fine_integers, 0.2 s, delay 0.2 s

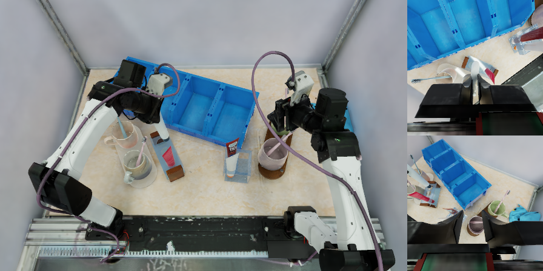R 293 -231 298, 78 47 -43, 50 -87 -4, 49. L 320 150 232, 39 -40 -83, -64 -77 6, 9. Camera -159 -26 964, 49 2 -87, 0 -100 -3
29271,-23078,29840,-23459,-5880,-14669,4903,31989,15046,23244,26240,-9236,7633,855

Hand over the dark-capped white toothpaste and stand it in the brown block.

30292,-31566,30072,-26828,-1542,-14394,4874,32167,15925,23320,26583,-9440,8150,0
